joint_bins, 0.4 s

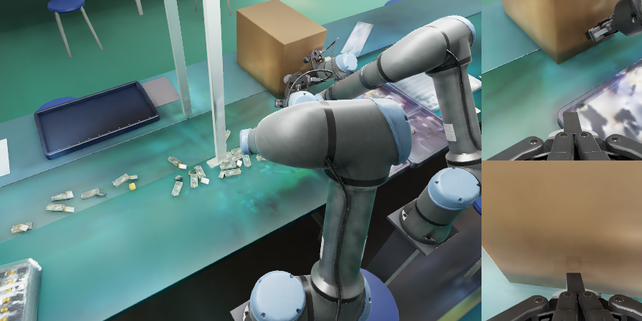R joints -86 -131 -102 9 94 -5, 780 -360 68, 71 12 -69, 17 -99 0, 0. L joints -116 -111 -116 9 85 3, 555 -134 196, 67 -42 -62, -53 -85 0, 0. Camera -161 495 956, 56 -33 -76, -50 -87 0

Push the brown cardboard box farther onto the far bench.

128 128 131 125 128 128 0 128 128 128 128 128 128 1
